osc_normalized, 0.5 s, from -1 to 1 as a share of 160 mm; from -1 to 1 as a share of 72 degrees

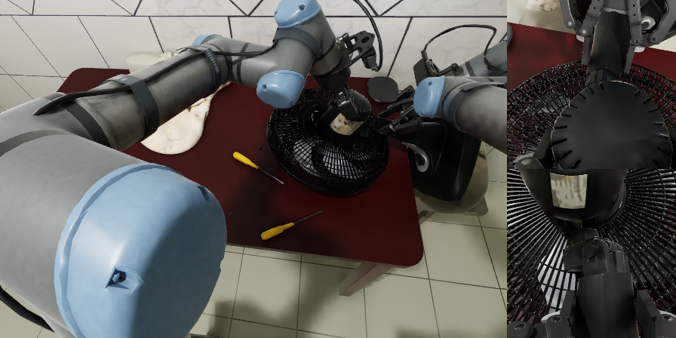R 621 -230 154, 2 65 -76, 100 -3 0, 49. L 602 -127 228, 15 -50 -85, -97 -22 -4, 82. Camera 66 3 742, 52 15 -84, 15 -99 -8

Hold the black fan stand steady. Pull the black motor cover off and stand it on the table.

[0.001, 0.002, 0.002, 0.000, 0.000, 0.000, 0.80, 0.005, -0.050, 0.179, 0.000, 0.000, 0.000, 0.05]
